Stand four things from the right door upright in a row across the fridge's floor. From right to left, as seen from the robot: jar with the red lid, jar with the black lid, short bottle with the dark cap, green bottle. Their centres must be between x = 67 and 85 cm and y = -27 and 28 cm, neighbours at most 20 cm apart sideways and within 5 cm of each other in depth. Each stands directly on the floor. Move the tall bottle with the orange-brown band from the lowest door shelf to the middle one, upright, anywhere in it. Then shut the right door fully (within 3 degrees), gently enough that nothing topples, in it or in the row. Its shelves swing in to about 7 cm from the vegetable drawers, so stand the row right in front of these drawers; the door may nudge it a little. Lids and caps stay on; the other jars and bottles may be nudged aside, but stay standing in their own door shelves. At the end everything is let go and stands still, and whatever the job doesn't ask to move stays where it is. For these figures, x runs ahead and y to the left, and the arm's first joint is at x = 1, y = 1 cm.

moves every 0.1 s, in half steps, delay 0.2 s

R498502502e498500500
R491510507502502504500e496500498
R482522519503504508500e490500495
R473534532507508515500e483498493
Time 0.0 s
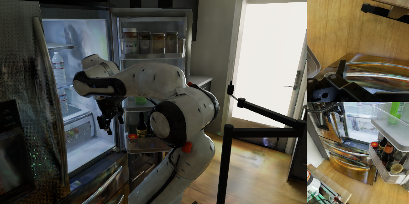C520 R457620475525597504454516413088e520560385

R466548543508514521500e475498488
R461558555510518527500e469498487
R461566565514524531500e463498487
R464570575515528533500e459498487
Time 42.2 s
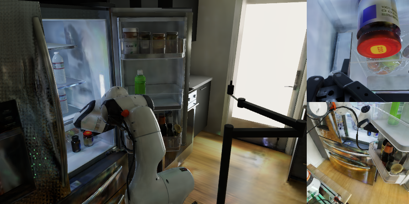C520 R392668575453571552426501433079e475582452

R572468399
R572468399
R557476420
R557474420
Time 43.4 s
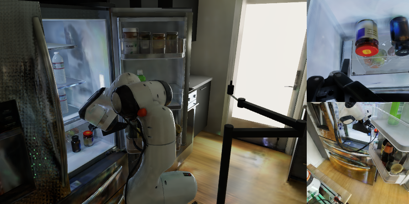C520 R415653547453571553424499435079e490561424

R553470420500494498500
R561468413
R550474428
R556472428
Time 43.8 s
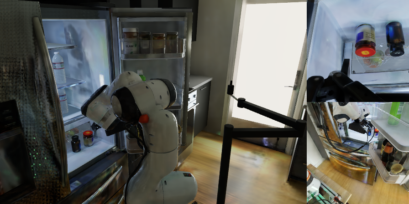C520 R422649539454571553424500435079e492558412

R562474429
R572472428500496500500
R557478438
R563476441
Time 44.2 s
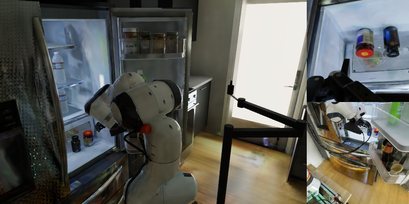C520 R430644531454571553424500435079e495557399

R569478443502496502500
R581478444
R562482455
R566482459504496502493
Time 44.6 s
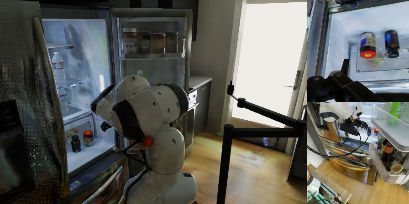C520 R439641525454571554423500436079e498558387

R571484464506496502493
R585486467506496502495
R566490473504496502500
R568490479506496502495
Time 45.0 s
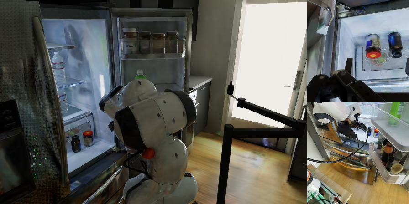C520 R450639521454570555423500437072e501560378

R571490486506496502500
R583492489506496502500e495516461
R565494491506496502500e490512469
R569494494506496502500
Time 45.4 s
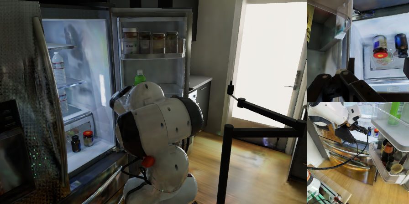C520 R462637519454568557422499438067e503562373

R571492496508496505500
R580492498508498505500
R562492499508496505500
R562492499508496503491
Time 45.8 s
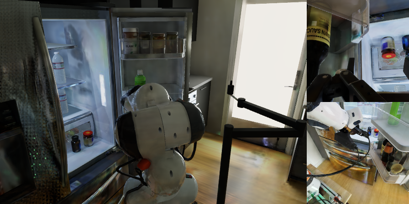C520 R474637520455567559421499439067e503563370

R566492499508496503491
R578492502508498503493
R562492501508496503500
R564492501508496503500
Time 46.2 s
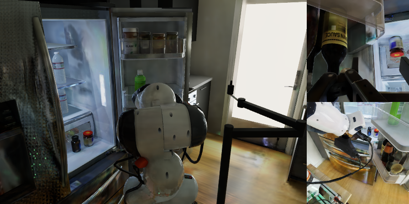C520 R486637521454565561419499441058e504563370

R570490504508496501500
R582490507508496501500
R564490507506496500500
R567490511506496500491
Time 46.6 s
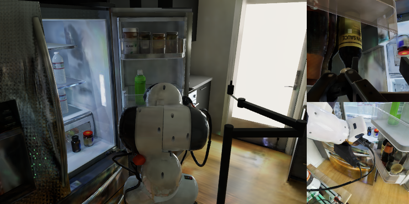C520 R497637521454563563418498443058e505563370

R573490516506496498491
R587492519506496498494
R569494518506496498500
R573496520506496498496
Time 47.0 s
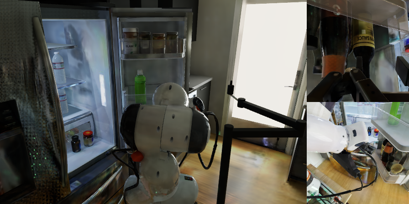C520 R508636521454560566417498444049e506563371

R576496522506496498500
R586494525506496498500
R570496522504494498500
R559504539504494498500
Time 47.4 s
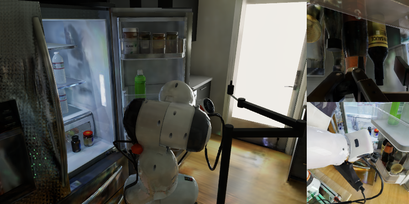C520 R519635522455558568416498446044e507561374

R548512552504494498500
R541516560506496498500
R535516563506496498500
R522510554506496498500
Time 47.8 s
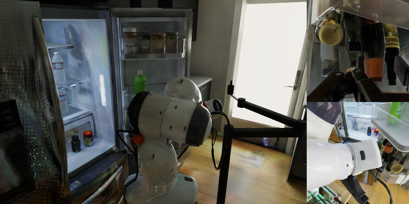C520 R529636525455557569415498447044e509560380

R506506549506494498496
R494502546508494501500
R488500543508494501500
R489498539508494501500
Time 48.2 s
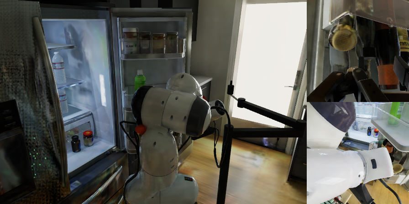C520 R532640530456558569415498447042e510558388

R491498537508496499500
R491498535508496499500
R493500536506496498500
R493500534506496498500
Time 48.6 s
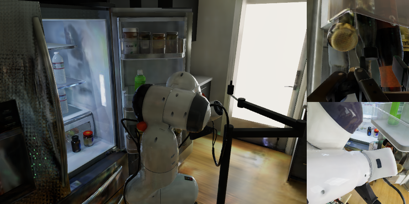C520 R531641533455557569416498446040e511557392

R496498530506498498500
R498496526508498499500
R498494524508498497500
R500492522508498497500
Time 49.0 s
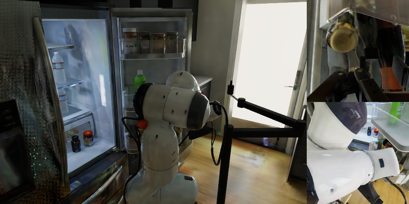C520 R530642535454557568416497446040e511557394

R500492520506498496500
R501494518506498496500
R499498512
R499500508
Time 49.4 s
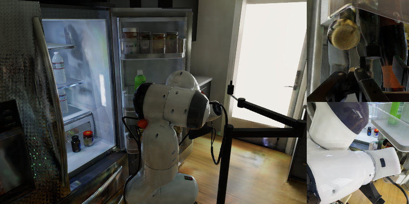C520 R530641536454556569416499446040e511557395

hold
hold
hold
hold
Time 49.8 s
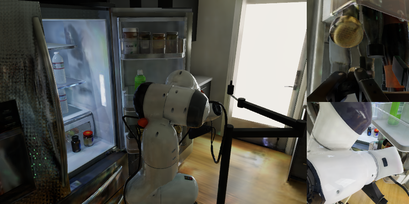C520 R530641538454555570416500445040e511557397

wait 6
R487510515500496502500
R475520532502494504500
R466530545502492504500
R464538553502492502500
R468536552500492502500
